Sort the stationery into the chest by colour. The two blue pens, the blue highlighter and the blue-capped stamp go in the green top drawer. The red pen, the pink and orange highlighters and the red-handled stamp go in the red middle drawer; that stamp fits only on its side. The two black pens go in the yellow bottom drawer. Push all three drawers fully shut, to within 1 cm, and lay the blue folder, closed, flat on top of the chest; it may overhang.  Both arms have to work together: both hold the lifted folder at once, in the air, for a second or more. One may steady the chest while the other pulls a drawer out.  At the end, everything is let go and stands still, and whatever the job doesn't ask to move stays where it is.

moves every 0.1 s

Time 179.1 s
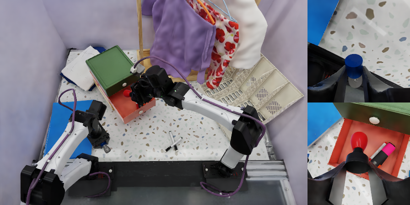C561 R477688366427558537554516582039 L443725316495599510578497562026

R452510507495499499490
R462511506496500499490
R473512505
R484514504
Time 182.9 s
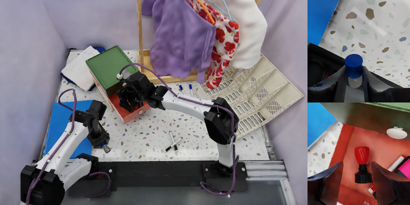C561 R465703369429562533554519582053 L443725316495599510578497562026

R524440483501502498500
R536460476501503494500
R541475474501504492500
R542489475502506493500
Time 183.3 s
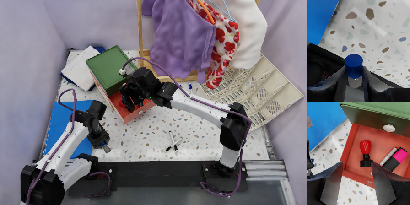C561 R470690364429561535555517582053 L443725316495599510578497562026

R543500476504508494500
R539506481508510499500
R533504486512512504500
R526500493517514510500
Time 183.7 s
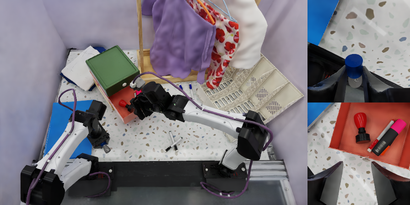C561 R484698354436565542562510578053 L443725316495599510578497562026

R519495498521515514500
R513495503523516516500
R509496506523516517500
R503499511522516516495
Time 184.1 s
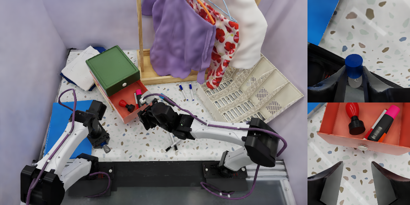C561 R490706351437552558569502573052 L443725316495599510578497562026

R500503513521516515495
R495504516519516514495
R493511516517515511500
R494504518513512509500
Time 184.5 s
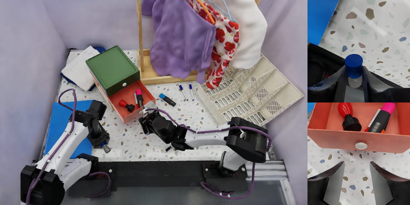C561 R489713352440539570575499566048 L443725316495599510578497562026

R494493519511509508500
R494483520508506507500
R494483519506505505500
R493487521504504502500
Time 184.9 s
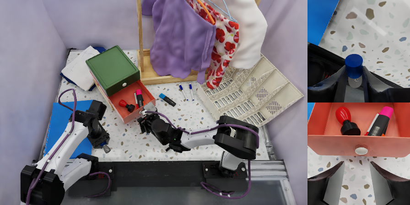C561 R487714355441531575578499562048 L443725316495599510578497562026

R491488523504503501500
R488487528504503501500
R487488529503502501500
R483489531503501501500
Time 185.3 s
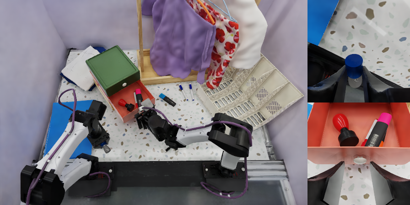C561 R484713360443530576580499560048 L443725316495599510578497562026

R482489532
R481490533
R481490533
R480491533
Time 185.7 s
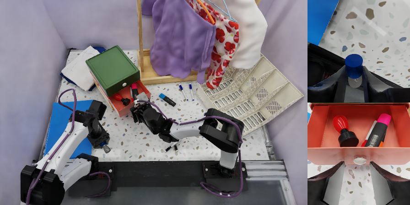C561 R478713368443529577580500560048 L443725316495599510578497562026

R481492533
R481493533
R483494532
R488494525
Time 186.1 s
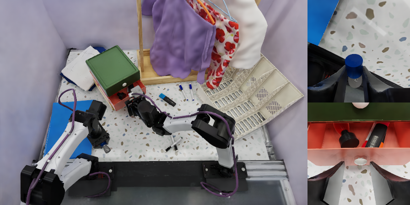C561 R472712376443528577581500559048 L443725316495599510578497562026

R490495522
R492495520
R491495521
R493495520
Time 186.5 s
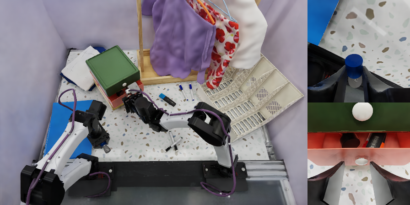C561 R469712379443528577580500560048 L443725316495599510578497562026

R495496518
R496496517
R496496517
R497496515
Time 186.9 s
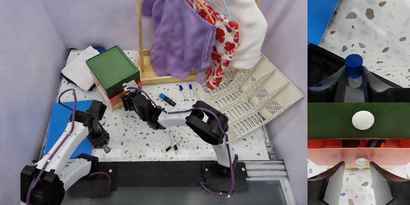C561 R467712382443528577580500560048 L443725316495599510578497562026

R498496515
R497496515
R498495514
R499495513
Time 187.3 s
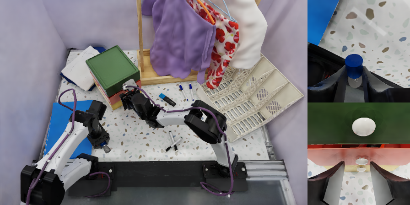C561 R466712384443528577580500560048 L443725316495599510578497562026

R501496510
R501496510
R501496510
R502495510
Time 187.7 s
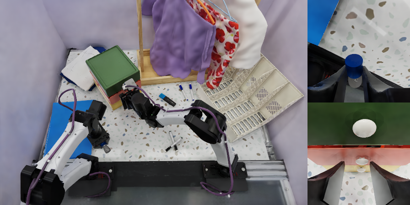C561 R465712384442528577580500560048 L443725316495599510578497562026

R502495509
R502496506
R501498503
hold
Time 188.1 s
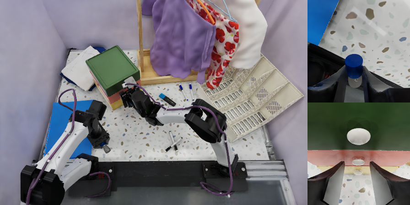C561 R466711386443528577580498560048 L443725316495599510578497562026

hold
R504499493
R509499486
R513490482
R516479479
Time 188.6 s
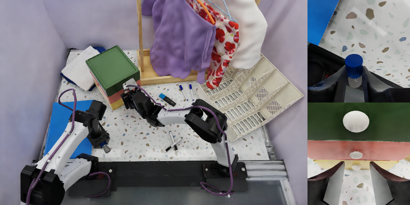C561 R468714385444531576580497560048 L443725316495599510578497562026

R513452484
R509436486502501503500
R503440491501501502492
R497450497500501501492
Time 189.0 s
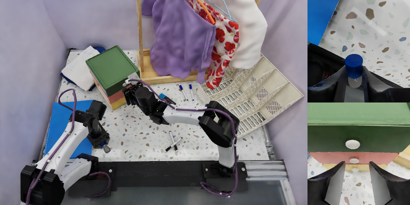C561 R470698384443527577580498560043 L443725316495599510578497562026

R496469497499501500494
R499487495
R503497492
R503496493
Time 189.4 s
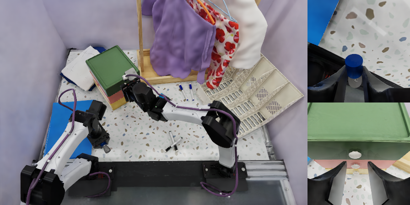C561 R469695384443530577580497560040 L443725316495599510578497562026

R501492493
R501490494
R500489494
R500489495
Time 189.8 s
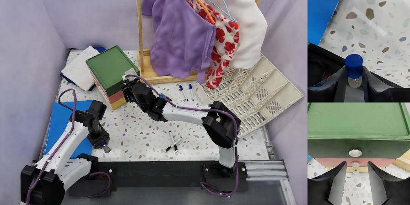C561 R469695384444530577580497560040 L443725316495599510578497562026

R500492496
R501497499
R501502500
R500504500
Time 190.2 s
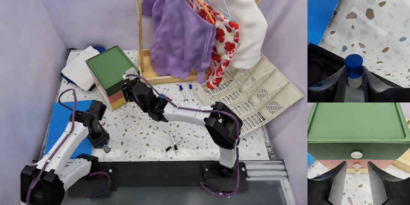C561 R469691383444528578581498559040 L443725316495599510578497562026

R500504500
R500504500
R500504500
R500504500
R500504500
R500504500
R500504500
R498503503
R495503506
R493503508
R491502511
R490502513
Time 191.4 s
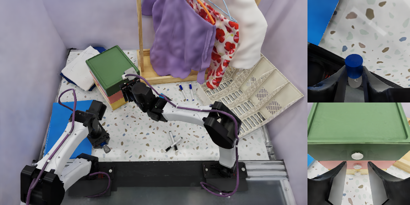C561 R468692384444528578581498559040 L443725316495599510578497562026

R492501512
R494502509
R496502507
R496502507
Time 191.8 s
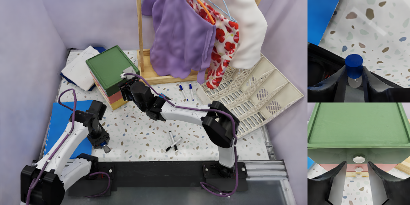C561 R467691384443528578581499559040 L443725316495599510578497562026

R496502507
R498503506
R500503504
R501502502500499499460
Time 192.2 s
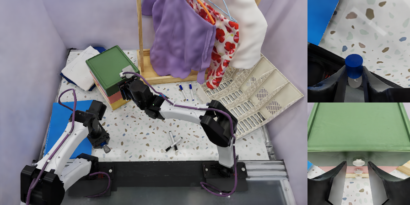C561 R466692386443529577580499559040 L443725316495599510578497562026

R500500501500499500460
R499499500501500500474
R499499500501499500479
R499499500501499500478
R499499500501499500478
R502499495
R505499490
R511499482
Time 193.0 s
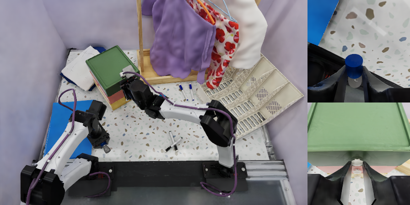C561 R467692386444529578581498559022 L443725316495599510578497562026

R517499474
R523499469
R524499466
R524499465
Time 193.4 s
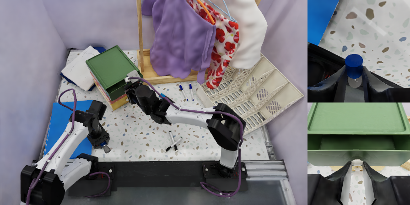C561 R472692379443528577580498560022 L443725316495599510578497562026

R524499464
R524499464
R524498464
R523498466
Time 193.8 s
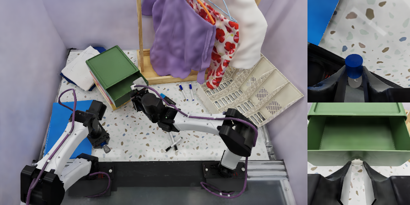C561 R478692371443528577580498560022 L443725316495599510578497562026

R520498469
R517498473
R513498480
R512498481
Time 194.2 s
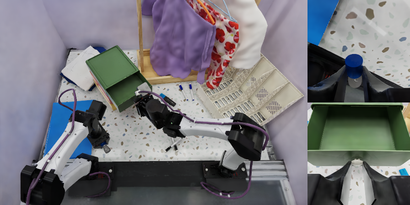C561 R482692366443529577580498560022 L443725316495599510578497562026

R511498482
R511498482
R511497482
R511498483
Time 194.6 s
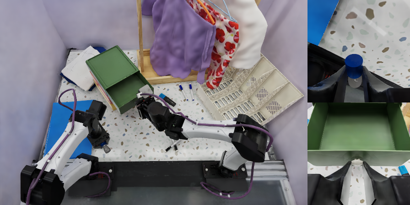C561 R484692363443529577580498560022 L443725316495599510578497562026

R511497483
R510497484
R509497486
R507497489
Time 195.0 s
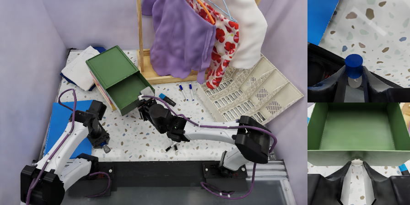C561 R485692361443529577580498560022 L443725316495599510578497562026

R506497490
R506497491
R506497491
R505497492
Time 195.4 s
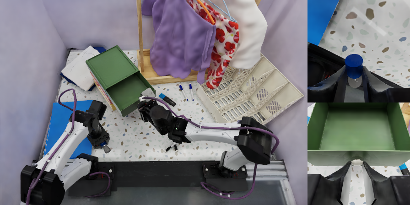C561 R486692359443529577580498560022 L443725316495599510578497562026

R503497496
R501497499
R500497500
R500497501
R500497501
R500497501
R500497501
R500497501
R500498501
R500497501
R500498501
R500498501500500501518
